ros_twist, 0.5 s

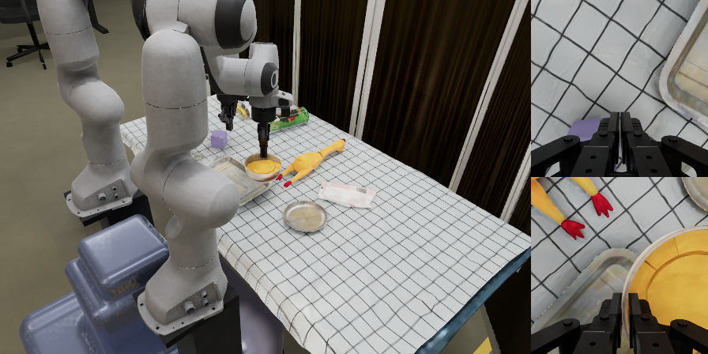R 395 -30 141, -11 -14 -98, -65 -74 18, 5. L 427 202 118, 1 1 -100, -85 -52 -1, 3. Camera -280 -839 862, 51 60 -62, 77 -64 0

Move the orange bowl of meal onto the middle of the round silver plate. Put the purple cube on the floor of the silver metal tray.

right_twist: {linear: {x: 0.034, y: -0.145, z: 0.001}, angular: {x: 0.01, y: 0.01, z: 0.01}}
right_gripper: {position: 0.000}
left_twist: {linear: {x: -0.004, y: 0.072, z: -0.002}, angular: {x: -0.01, y: 0.02, z: 0.06}}
left_gripper: {position: 0.060}
